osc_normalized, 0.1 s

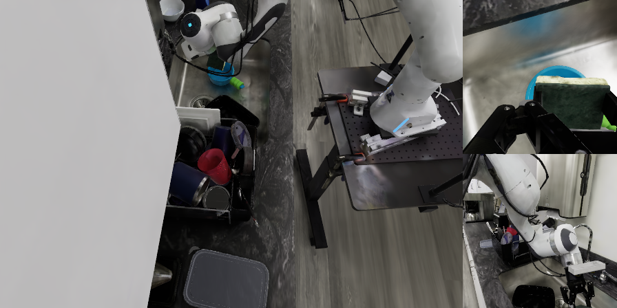R 587 -361 7, -23 -50 -84, -89 45 -3, 62. Camera 598 572 926, -3 -46 -89, -100 7 0

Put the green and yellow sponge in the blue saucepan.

[0.002, -0.003, -0.019, 0.003, 0.004, 0.008, 0.49]
